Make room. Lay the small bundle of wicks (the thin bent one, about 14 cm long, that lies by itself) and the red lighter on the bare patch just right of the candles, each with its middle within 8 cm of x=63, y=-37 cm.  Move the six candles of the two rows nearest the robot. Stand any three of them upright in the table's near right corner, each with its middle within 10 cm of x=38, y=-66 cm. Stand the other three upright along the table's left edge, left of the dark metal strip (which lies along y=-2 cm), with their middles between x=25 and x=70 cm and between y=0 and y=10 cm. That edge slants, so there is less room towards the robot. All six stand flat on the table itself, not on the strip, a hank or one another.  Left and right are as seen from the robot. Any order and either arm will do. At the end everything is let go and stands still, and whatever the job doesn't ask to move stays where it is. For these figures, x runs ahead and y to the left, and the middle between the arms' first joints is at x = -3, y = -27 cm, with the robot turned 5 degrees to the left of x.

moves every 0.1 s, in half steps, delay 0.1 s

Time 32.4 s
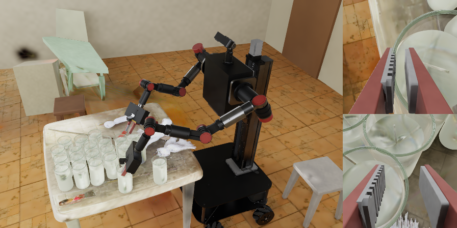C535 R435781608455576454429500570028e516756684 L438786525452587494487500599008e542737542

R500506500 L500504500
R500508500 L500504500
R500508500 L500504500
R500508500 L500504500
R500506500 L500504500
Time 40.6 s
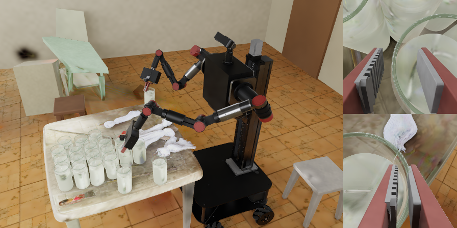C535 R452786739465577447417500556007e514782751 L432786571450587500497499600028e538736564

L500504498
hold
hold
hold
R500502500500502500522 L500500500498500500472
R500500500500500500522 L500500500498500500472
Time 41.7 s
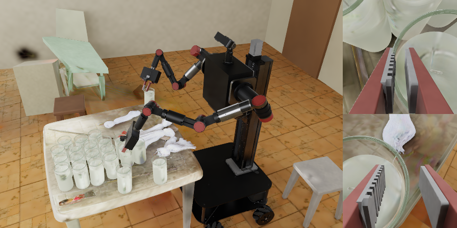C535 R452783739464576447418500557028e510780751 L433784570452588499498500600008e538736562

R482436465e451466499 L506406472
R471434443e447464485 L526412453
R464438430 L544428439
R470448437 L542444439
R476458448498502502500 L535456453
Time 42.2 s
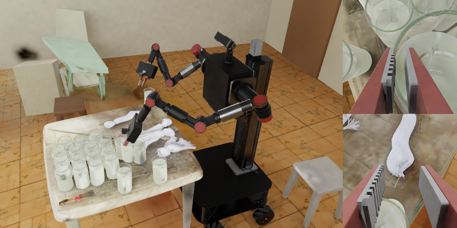C535 R444766724462576447418499557028e499772747 L441763556451587498498501600008e538733556

R488478472 L517478476
R496492493 L505494493
hold
hold
hold
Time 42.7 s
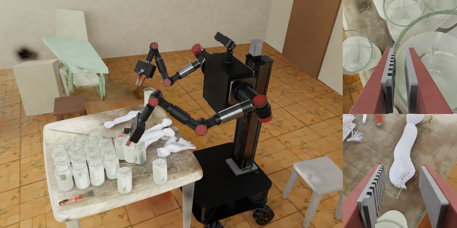C535 R443764721462576447418499557028e496770743 L443761555451587499498500600008e539736551

hold
L504508491e503510495
L518536463e518542478
L540572432504500499493e536576457
L562594410e554598447
L574592408e564598449
L571578423498498498493e563582459
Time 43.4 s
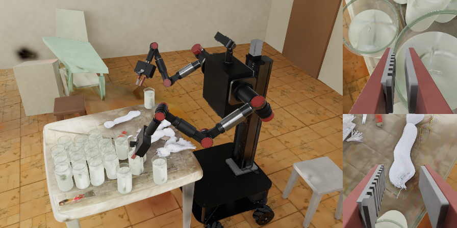C535 R443764721462576447418499557028e496770743 L456779536451587499498499600008e547751543

L548550450e541550474
L522520481e520522489
L503504497
hold
hold
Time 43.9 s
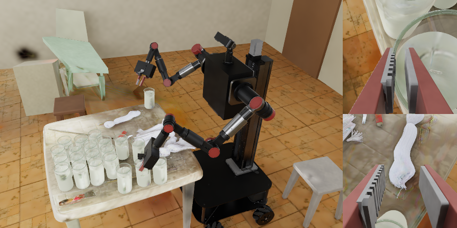C535 R443764721462576447418499557028e496770742 L460784531452587499497500600008e554758539

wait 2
R496502491e499500496
R482504467497500497500e498498482
R465508434492502492500e498496464
R453512398490504490500e498494445
R450516370491504488500e501494430
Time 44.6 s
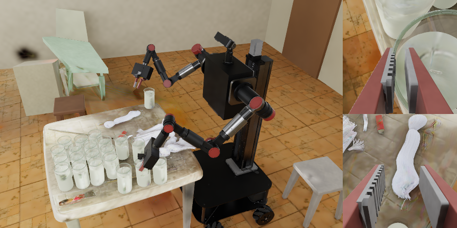C535 R437766708465575444420506559028e496769735 L460784531452587499497500600008e554758539

R452520339491504488500e504488417
R456524313493504489500e509486410
R471528295498504490500e514480405
R488526288501504494500e520476405
R506524279502502500500e526472404
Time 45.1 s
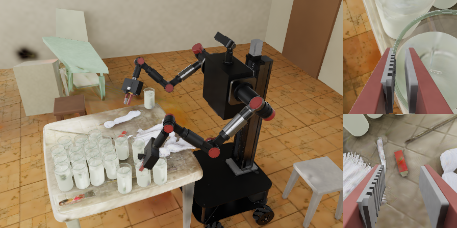C535 R427774653469576443425517564028e500764711 L460784531452587499497500600008e554758539

R524522284505500505500e531470409
R533516300505500511500e533470419
R546512311503498516500e536470424
R553508334504498518500e537472434
R555504361504498518500e535474445
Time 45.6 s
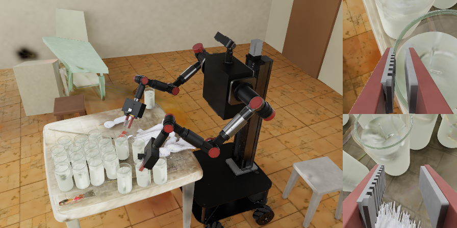C535 R436778607462575446424508565028e507758693 L460784531452587499497500600008e554758539

R549500389502496516500e531478456
R538498422499496513500e524486470
R523498456500498508500e515492484
R511500483e505496493
R501500496
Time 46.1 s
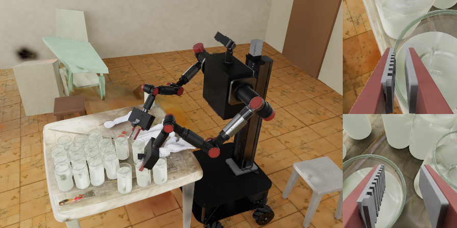C535 R444778590456571445422500563028e512754685 L460784531452587499497500600008e554759539

R500500500
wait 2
R500506500 L500502500
R500512500 L500506500
R500512500 L500508500
R500512500 L500506500
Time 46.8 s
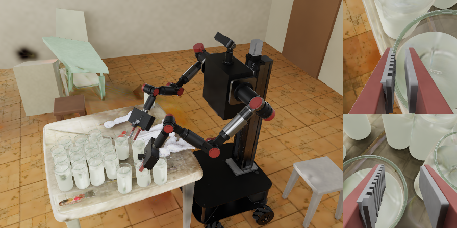C535 R444779589455571445422500563028e513754685 L460785532452587499497500600008e554759539

R500510502 L500506500
R500510502 L500506500
R500510500 L500506500
R502506500e513504495
R500504500e515504493 L500502500
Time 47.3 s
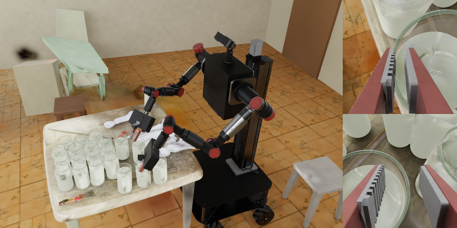C535 R443782590455571446423500564028e514755685 L460786532452587499497499600008e554760540

R502508500 L500504500498502500493
R500508500 L500506500
R500508500 L502504500
R500506502 L500504500
R500506502 L500504500
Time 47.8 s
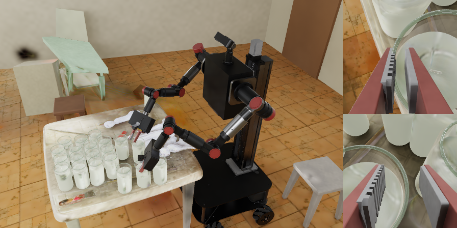C535 R444784590456571445423500563028e515756685 L460787532451587499498500600008e555760540

R502508500 L500504500
R500508500 L500504500
R500508500 L500504500
R500504500 L500504500
hold
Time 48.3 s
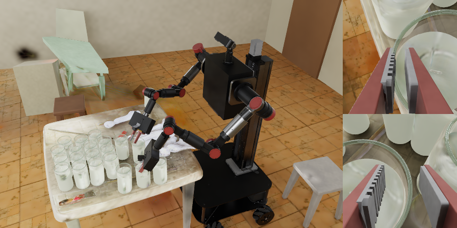C535 R444785589456571445423501563028e515757685 L460787532451587499498500600008e555760540

hold
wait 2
R500500500500498500472 L502502500500500500525
R500500500500498500472 L500500500500500500525
R500500502500500500481 L500500500500500500518
R502500500500500500493 L502500500500500500506
